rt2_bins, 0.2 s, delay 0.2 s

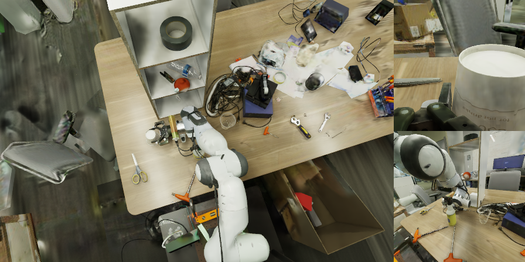R 643 277 73, 0 99 -14, 100 0 0, 70. Camera 239 118 1427, 26 -8 -96, -25 -97 2

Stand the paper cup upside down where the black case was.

0 128 128 128 128 128 128 33
